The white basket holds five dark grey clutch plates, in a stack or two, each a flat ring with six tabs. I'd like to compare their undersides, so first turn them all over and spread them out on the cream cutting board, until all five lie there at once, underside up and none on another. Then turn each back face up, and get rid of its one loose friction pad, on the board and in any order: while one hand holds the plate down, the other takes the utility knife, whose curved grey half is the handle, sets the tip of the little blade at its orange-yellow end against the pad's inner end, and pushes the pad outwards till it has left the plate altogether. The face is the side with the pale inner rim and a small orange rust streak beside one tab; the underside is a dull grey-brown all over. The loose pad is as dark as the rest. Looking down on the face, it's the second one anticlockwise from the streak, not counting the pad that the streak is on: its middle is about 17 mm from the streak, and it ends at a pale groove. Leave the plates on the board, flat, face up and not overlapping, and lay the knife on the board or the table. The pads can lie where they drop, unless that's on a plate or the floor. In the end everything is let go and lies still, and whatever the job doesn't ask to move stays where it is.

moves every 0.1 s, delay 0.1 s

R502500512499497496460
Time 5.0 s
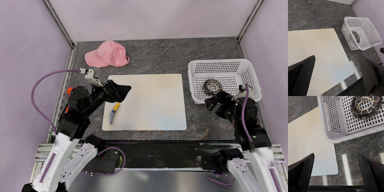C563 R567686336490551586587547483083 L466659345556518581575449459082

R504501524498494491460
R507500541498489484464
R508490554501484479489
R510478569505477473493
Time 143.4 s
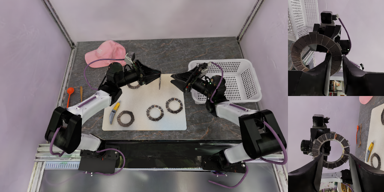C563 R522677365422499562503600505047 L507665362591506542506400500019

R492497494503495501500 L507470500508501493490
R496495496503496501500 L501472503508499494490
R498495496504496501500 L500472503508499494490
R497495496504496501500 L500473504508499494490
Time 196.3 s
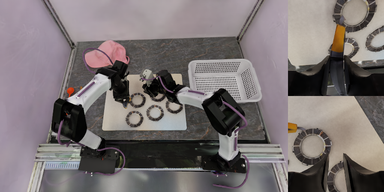C563 R484715370423545546548493587027 L463711353512598514599488505025

R483479482509504522500 L508496506495499501490
R487486484507504518500 L503498500496499501490
R490495489505504513500 L497498495496499501490
R493508490502503508500 L496498492496499501490
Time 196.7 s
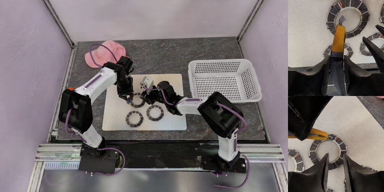C563 R480716363418534547548496587027 L466713356511599511599489506025

R496514495500504505500 L497497492496499501490
R499517498499504503500 L497497492496500501490
R500513500499504502500 L497497492496500501490
R500510501500504502500 L497497492496500501490
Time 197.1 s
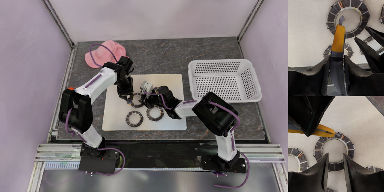C563 R478721360417533546548497588027 L466713356511599511599489506025

R500505501500504502500 L497497492496500501490
R500501501501504503500 L497497492496500501490
R500497501501504503500 L497497493497500501490
R500495501501504503500 L498497495
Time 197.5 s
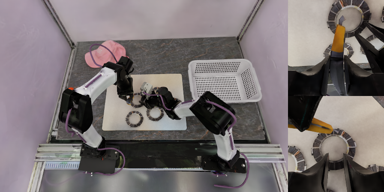C563 R479724361418534546548498588027 L465713355510599509599490507025

R500496501501504503500 L499497498
R500496500501504503500 L499497500
R500497500501503502500 L500497502
L501497503
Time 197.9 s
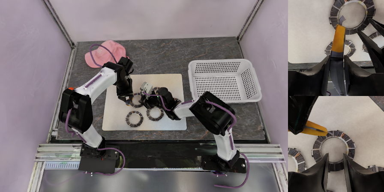C563 R478724360418532548550498587027 L465713353509599507599491507025

R501498501 L501497503
R501498501 L501498503
L501498502
L500499502
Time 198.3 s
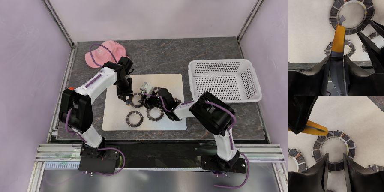C563 R478724361419532549551498586027 L465713354509599508599491507025

L500499502
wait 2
R500500500 L501500502
R500501499 L501502502501501500490
R501502499499500499500 L501503503501502500490
R502504498 L501505503
R502506497498500498500 L501506504501503500490
R504509496497500497500 L500508503500503500490
R504511496496500496500 L499509503
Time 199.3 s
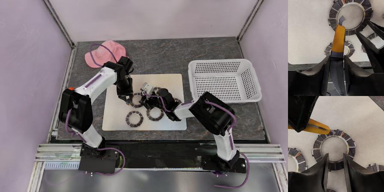C563 R479724360419532549551498586027 L465713355510599509599490506025

R505513495495500495500 L499510502
R506515494494500494500 L498510501
R507516494494501494500 L498510501
R507516494494501494500 L498509500
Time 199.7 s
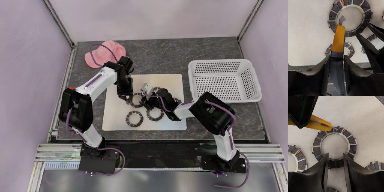C563 R479726360419535548551499586027 L465713355510599509599490505025

R507516493494501494500 L498509499
R507515493494500494500 L498509498
R507515493494500494500 L498509498
R506512494495500495500 L498509498
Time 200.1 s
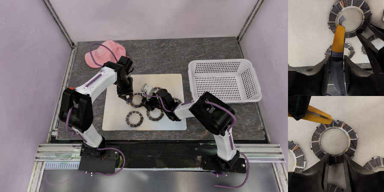C563 R481728359421539548552500586027 L465713356510599510599490505025

R506511494495500495500 L498508497
R505511494495500495500 L498506496
R506511494495500495500 L499504496
R506511494495500495500 L499502497
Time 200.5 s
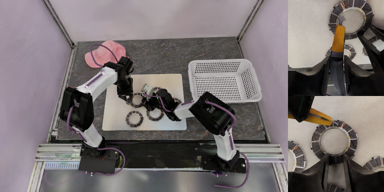C563 R481728359421539548552500586027 L465715356509599509599490504025

R505511494495500495500 L500501498
R505511494496500495500
R505511494496500496500
R504511495496500496500
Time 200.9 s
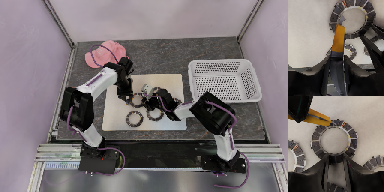C563 R481728359421540547552500586026 L465716355509599508599491504025

R504511495496500497500
R503510495497500497500
R503510495497500497500
R503510496497500497500
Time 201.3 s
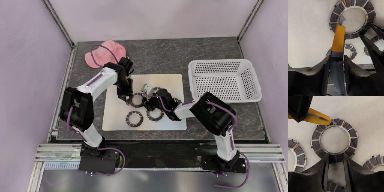C563 R481728359422540547552500586026 L465716355509599508599491504025

R503509496497500498500
R503509497497500498500
R503509497498499498500
R503509497498499498500
R503508497498499498500
R503508497498500498500
R503508497498500498500
R503508497498499498500
R503508497
R503508497
R502508497
R502508497
R502508497
R502507497
R502507497 L500500500
R502507497 L500501500
R502508497 L500503500
R502507497 L499504500
R502508497 L500505501
R502508497 L500506502
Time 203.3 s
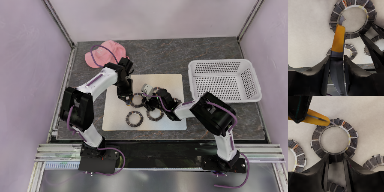C563 R481728359422541547552500585026 L465716355509599508599491504025

R502507497 L501505503
R502507497 L500506502
R502508497 L500504502
R502507497 L500503502
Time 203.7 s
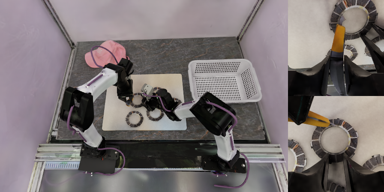C563 R481728359422541547552500585026 L465717355509599508599491504025

R502508497 L501502503
R502508497 L501502503
R502507497 L500502502
R502508497
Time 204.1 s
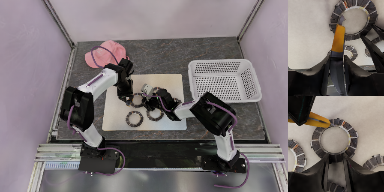C563 R481728359422541547552500585026 L465718355509599508599490504025

R502507497
R502507497
R502507497
R502507497
R502507497
R502507497
R502507497
R503508497498500498500 L499499501
R503508497498500498500 L497499502500499500490
R503509496497500498500 L495499503501498500490
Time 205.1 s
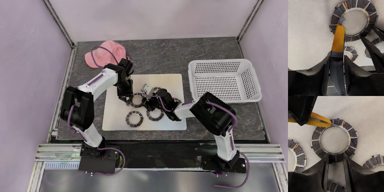C563 R481728359422541547552500585026 L464718355509599508599490504025

R504509496497500497500 L494499505501497500490
R504509496497500497500 L492499506501497500490
R504510496497500497500 L491499507502496501490
R504510496497500497500 L489499508502496501490
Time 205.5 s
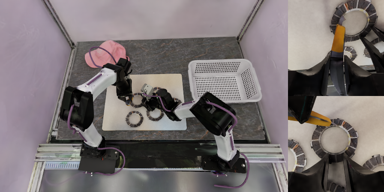C563 R481728359422541547552500585026 L464718356512599507599488507025

R504510496497500497500 L488499509503496502490
R504510496497500497500 L487499510503496503490
R504510496497500497500 L486500511504496504490
R504510496497500497500 L488500510504497505490
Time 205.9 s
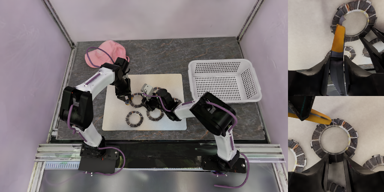C563 R481728359422541547552500585026 L463718356514599507598485510025

R504510496497500497500 L491500508503498505490
R504510496497500497500 L494500505503499504490
R504510496497500497500 L494499505503500504490
R504510496497500497500 L494499505503499504490
R504510496497500497500 L494499505503499504490
R504510496497500497500 L494499505503500504490
R504510496497500497500 L495499504502500504490
R504510496497500497500 L495499504502500503490
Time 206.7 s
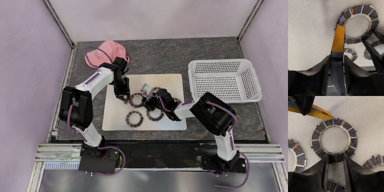C563 R481728359422541547552500585026 L461718357513599508598486511025

R504510496497500497500 L496499504502500503490
R504510496497500497500 L502498501
R504510496497500497500 L505498500500500497490
R504510496497500497500 L506498499499501496490
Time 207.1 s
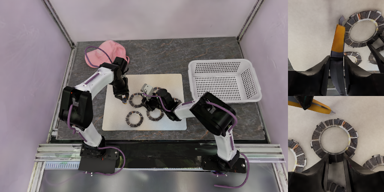C563 R481728359422541547552500585026 L459718359507599511599492512025

R504510496497500497500 L506498499499501496490
R504510496497500497500 L505498499499500497490
R504510496497500497500 L505498499
R504510496497500497500 L504498500
R504510496497500497500 L502498500
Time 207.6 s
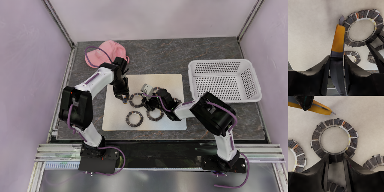C563 R481728359422541547552500585026 L459718359508599510599491511025

R504510496497500497500 L502498500
R504510496497500497500
R504510496497500497500
R504510496497500497500
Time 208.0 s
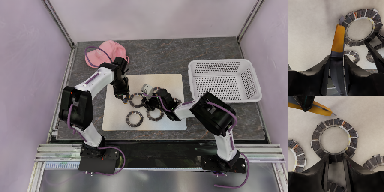C563 R481728359422541547552500585026 L460718359509599510599489511025

R504510496497500497500
R504510496497500497500
R504510496497500497500
R504510496497500497500
R504510496497500497500
R504510496497500497500 L499498499
R504510496497500497500 L499497499
R504510496497500497500 L500495499
